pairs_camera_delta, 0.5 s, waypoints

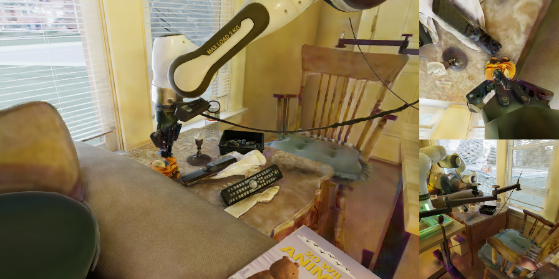R -135 41 815, -9 90 43, -45 35 -82, 14. Camera 458, 1 -92 -40

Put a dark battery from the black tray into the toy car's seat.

position x=-8 y=+17 z=+10 rotation rx=+0.3 ry=-1.4 rz=-0.2 grip=-14
